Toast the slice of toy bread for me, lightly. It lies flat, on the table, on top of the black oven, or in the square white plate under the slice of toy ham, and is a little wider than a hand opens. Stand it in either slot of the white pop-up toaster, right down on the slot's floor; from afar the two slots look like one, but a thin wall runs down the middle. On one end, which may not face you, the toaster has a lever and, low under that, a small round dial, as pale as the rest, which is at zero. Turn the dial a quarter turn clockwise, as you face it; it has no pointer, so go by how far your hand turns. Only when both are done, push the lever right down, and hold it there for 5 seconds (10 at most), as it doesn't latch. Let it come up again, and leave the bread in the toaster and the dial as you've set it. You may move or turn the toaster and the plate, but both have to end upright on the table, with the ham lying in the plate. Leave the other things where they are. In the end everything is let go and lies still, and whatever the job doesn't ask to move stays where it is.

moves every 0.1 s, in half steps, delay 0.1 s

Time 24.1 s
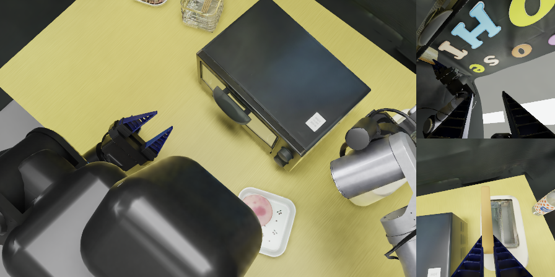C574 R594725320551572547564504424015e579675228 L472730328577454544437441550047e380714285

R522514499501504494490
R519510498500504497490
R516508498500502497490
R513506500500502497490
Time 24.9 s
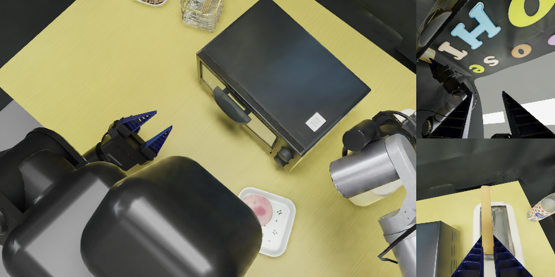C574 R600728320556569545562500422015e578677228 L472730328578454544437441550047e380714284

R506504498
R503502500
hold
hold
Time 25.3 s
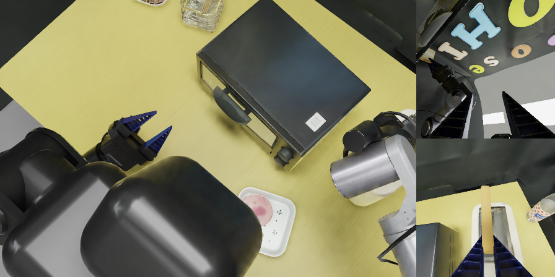C574 R600728320557569545562500422015e578677228 L472730328577455544437441550047e380714282

hold
hold
hold
hold
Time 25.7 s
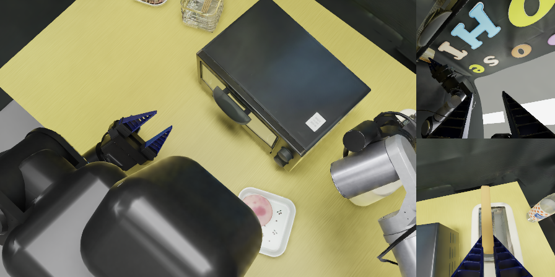C574 R600728320557569545562500421015e578677227 L472730328577454544437441550047e380714282

R499508498
R496518495502498499490
R495538494
R495552494
R496560495
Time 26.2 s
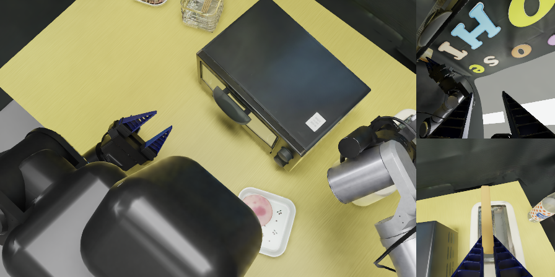C574 R600735319557568546563500422015e578680226 L472730328577454544437441550047e380714282

R498558497
R500550497
R499530498
R500524497
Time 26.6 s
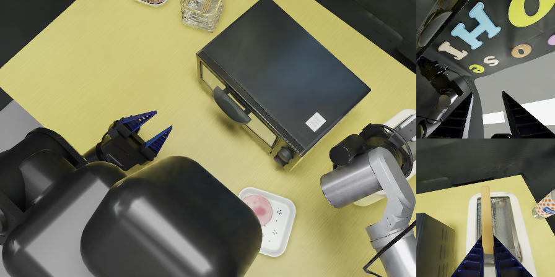C574 R600744319557568546563500422015e577685226 L472730328577454544437441550047e380714282

R500524500
R499526498
R499520498
R499516498
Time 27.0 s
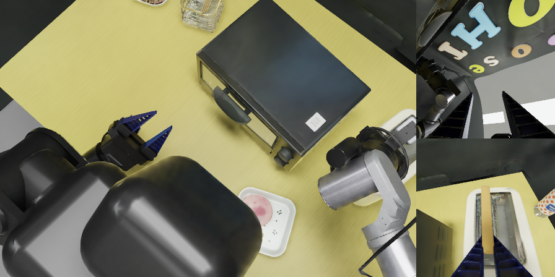C574 R600748319557568546563500422015e576686226 L472730328577454544437441550047e380714282

R500516497
R500510500
R500510500
R500512500e493516498
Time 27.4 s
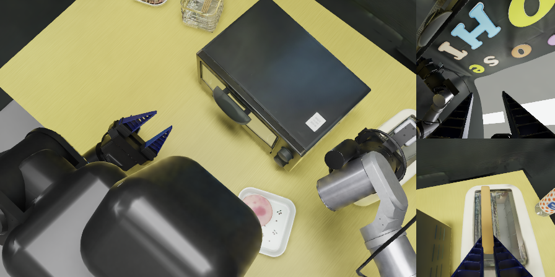C574 R600750319557568546563500422015e575688226 L472730328577454544437441550047e380714282

R500514497e495516496
R500508497
R499506498
R499506498
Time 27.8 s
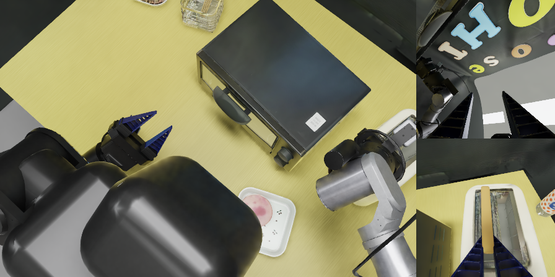C574 R600751319557568546563500422015e575689226 L472730328577454544437441550047e380714282

R498506497
R498506497
R498506497
R498504497
R498504497
R498504497
R499504498
R499504498
R498504497
R498504497
R499504498498498501526
R499504498498498501526
R500500497499500498520
R504492502
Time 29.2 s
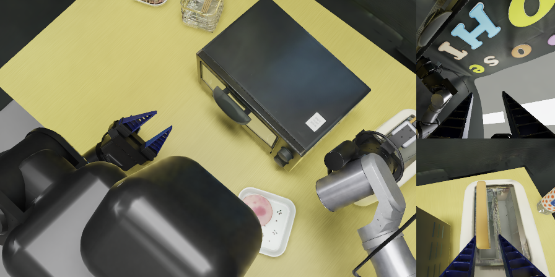C574 R600753318557569545563500422039e575690226 L472730328577454544437441550047e380714282

R501494504
R501496504
hold
R499492498
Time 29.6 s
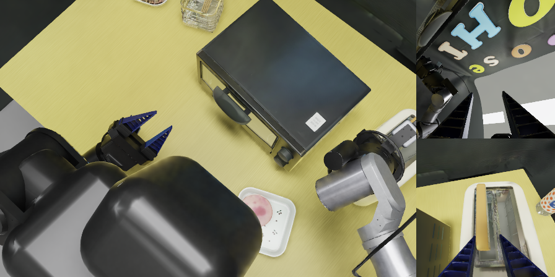C574 R600752319557569546563500422039e575689226 L472730328577454544437441550047e380714282

R495484496
R483464488
R474450482
R455468477503496500500
